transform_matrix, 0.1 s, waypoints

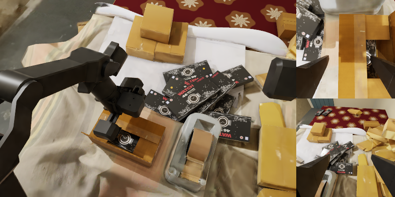R 356 -233 317, 76 2 -65, 2 -100 -1, 86. L 313 102 61, -10 -41 -91, -97 23 0, 86. Camera 82 10 642, 47 8 -88, 18 -98 0
right matrix: 0.655 0.024 0.755 0.356 0.009 -1.000 0.024 -0.233 0.756 -0.009 -0.655 0.317; gripper: 0.086
left matrix: -0.208 -0.973 -0.101 0.313 -0.881 0.231 -0.413 0.102 0.425 0.003 -0.905 0.061; gripper: 0.086

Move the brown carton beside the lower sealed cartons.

right matrix: 0.655 0.023 0.755 0.356 0.008 -1.000 0.023 -0.233 0.755 -0.008 -0.655 0.317
left matrix: -0.206 -0.973 -0.100 0.312 -0.887 0.229 -0.401 0.102 0.413 0.006 -0.911 0.053
